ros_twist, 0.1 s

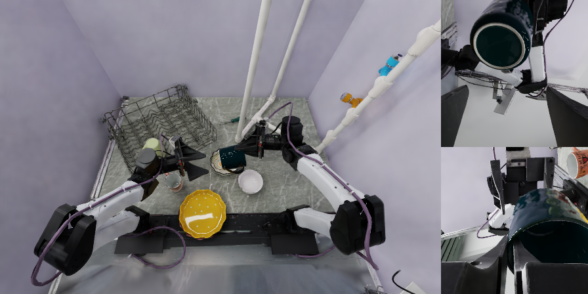R 224 -76 275, 17 97 -17, -23 -13 -97, 5. L 180 53 240, 28 -96 -1, 21 5 98, 89. Camera -123 6 855, 52 -2 -86, -1 -100 2

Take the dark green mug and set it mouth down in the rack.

right_twist: {linear: {x: 0.004, y: 0.002, z: -0.001}, angular: {x: 0.00, y: -0.01, z: -0.03}}
right_gripper: {position: 0.000}
left_twist: {linear: {x: 0.001, y: -0.001, z: 0.005}, angular: {x: 0.00, y: 0.00, z: 0.00}}
left_gripper: {position: 0.089}
